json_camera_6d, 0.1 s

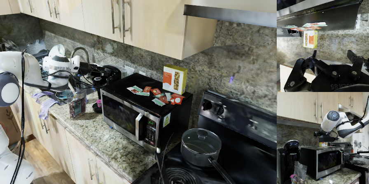R -189 -122 1270, 91 9 41, -34 -42 84, 88. Camera 925, 0 -88 -48
{"arm": {"position": [-0.189, -0.122, 1.270], "rotation": [-0.251, 0.903, 0.348, -0.338, -0.419, 0.843], "gripper": 0.088}}

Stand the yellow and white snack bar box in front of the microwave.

{"arm": {"position": [-0.146, -0.129, 1.288], "rotation": [-0.244, 0.901, 0.357, -0.294, -0.420, 0.859], "gripper": 0.088}}
